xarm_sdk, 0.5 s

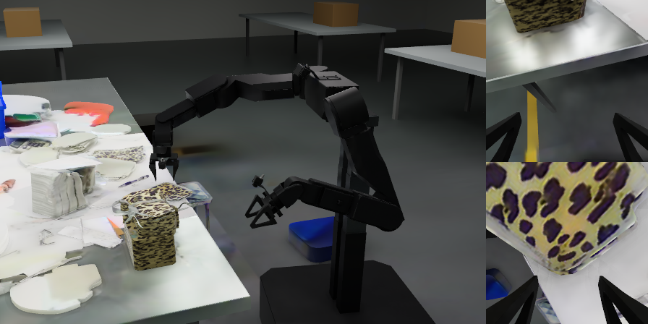R 693 -179 33, 1 0 -100, 100 -8 1, 64. L 427 266 52, 82 7 -56, 0 -99 -12, 99. Base. Camera 677 1778 803, -14 -93 -34, -99 15 0
right.set_servo_cartesian([692.9, -179.3, 32.9, 179.3, 0.2, 85.6])
right.set_gripper_position(546)
left.set_servo_cartesian([426.7, 266.3, 52.0, -167.7, -54.7, -10.0])
left.set_gripper_position(844)
base.move(0.0, 0.0, 0.0)

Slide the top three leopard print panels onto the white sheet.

right.set_servo_cartesian([692.7, -178.6, 21.6, 179.8, 0.0, 86.3])
right.set_gripper_position(552)
left.set_servo_cartesian([426.8, 266.2, 51.7, -167.7, -54.7, -10.0])
base.move(-0.1, 0.0, 0.0)
